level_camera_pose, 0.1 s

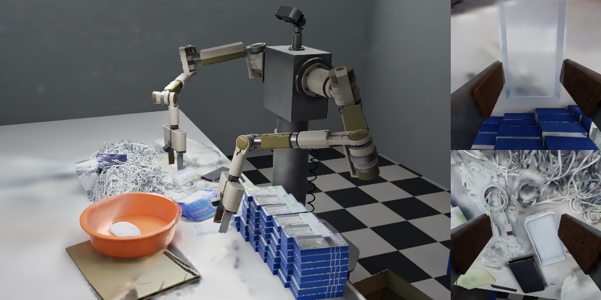R -220 773 1931, 0 100 -1, -55 1 84, 73. L -17 790 1420, -26 96 -7, -27 0 96, 62. Camera 883, 0 34 94, 100 0 0
R445693733500600499445501584073 L496698605474596493473500596062

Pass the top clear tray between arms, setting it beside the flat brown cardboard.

R444695738500600499426501568072 L500705597476597491466500594060
